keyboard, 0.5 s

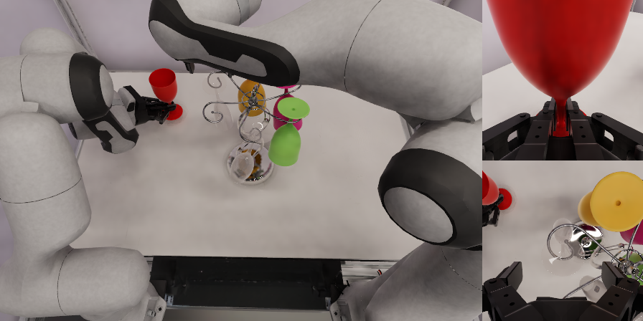R -72 558 560, 5 99 11, 98 -4 -17, 85. L -251 893 731, 69 43 58, 65 -2 -76, 10. Camera 947, 0 87 50, 100 1 0

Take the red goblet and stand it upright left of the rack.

L> w1 x9
